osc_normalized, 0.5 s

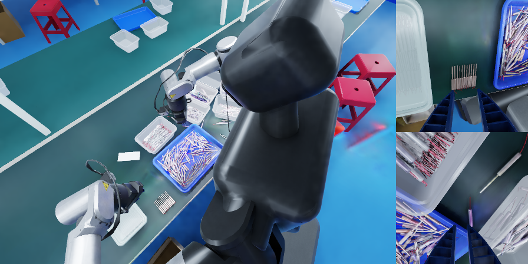R 369 -208 58, -10 -3 -99, 41 -91 -1, 14. L 335 213 151, -6 -32 -94, -20 -92 33, 29. Camera 62 257 917, 22 -45 -86, -90 -44 0

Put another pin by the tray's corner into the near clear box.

[0.046, 0.009, -0.064, -0.006, -0.002, 0.002, 0.74, 0.000, 0.000, 0.000, 0.000, 0.000, 0.000, 0.42]
